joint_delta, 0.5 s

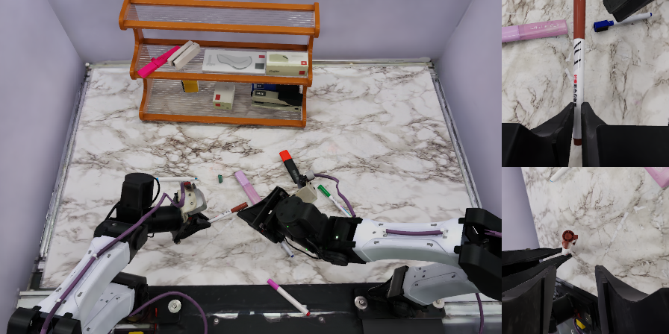R joints 67 77 33 11 21 85, 178 37 124, 64 58 -51, -17 -54 -82, 41. L joints -13 51 18 -10 52 35, 180 144 92, 26 -87 -43, -95 -30 3, 10. Camera -159 46 962, 49 -1 -87, -2 -100 0

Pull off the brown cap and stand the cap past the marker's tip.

R525548465680477461499 L616663618154666962490
